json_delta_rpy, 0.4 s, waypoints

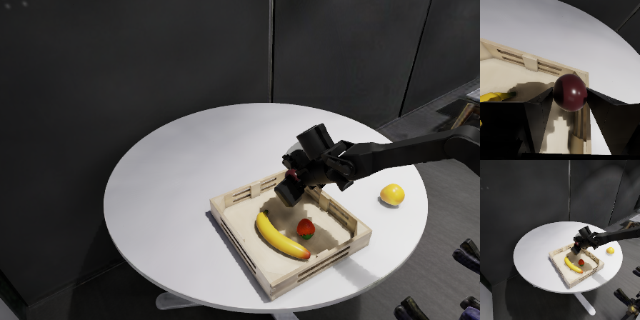R 669 65 83, 74 -14 -66, 6 -96 27, 46. Camera 215 545 600, 68 -46 -57, -58 -81 -4

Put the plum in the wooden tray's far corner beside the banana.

{"arm": {"position": {"x": 2.3, "y": 23.0, "z": -12.6}, "rotation": {"roll": -0.2, "pitch": 0.0, "yaw": 0.9}, "grip": 0.39}}
